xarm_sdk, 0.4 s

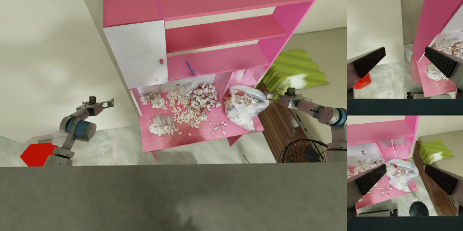R 555 -520 437, 72 -9 -68, -10 -99 2, 92. L 567 397 384, 73 2 -68, 2 -100 0, 92. Base. Camera 59 1 1163, 46 1 -89, -1 -100 -2
right.set_servo_cartesian([554.5, -519.8, 437.5, 178.3, -46.8, -4.5])
right.set_gripper_position(841)
left.set_servo_cartesian([566.8, 396.9, 384.1, -179.6, -46.9, 0.7])
left.set_gripper_position(841)
base.move(0.0, 0.0, 0.0)

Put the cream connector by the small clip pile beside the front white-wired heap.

right.set_servo_cartesian([527.2, -558.2, 436.8, 177.8, -47.0, -5.9])
left.set_servo_cartesian([566.7, 397.0, 384.1, -179.6, -47.0, 0.7])
left.set_gripper_position(835)
base.move(6.4, 19.0, 2.0)
